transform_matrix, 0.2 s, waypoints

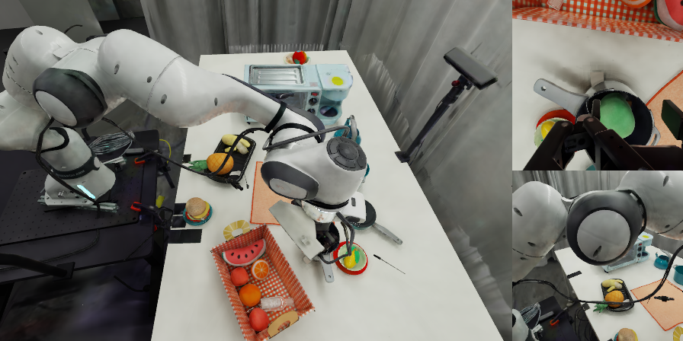R 648 -376 146, -3 4 -100, -40 92 5, 66. Camera 463 -626 793, 12 60 -79, 98 -20 -1
matrix: -0.917 -0.398 -0.033 0.648 -0.399 0.916 0.037 -0.376 0.016 0.047 -0.999 0.146; gripper: 0.066

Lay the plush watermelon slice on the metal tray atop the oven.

matrix: -0.946 -0.320 -0.044 0.569 -0.323 0.938 0.129 -0.359 0.000 0.136 -0.991 0.156
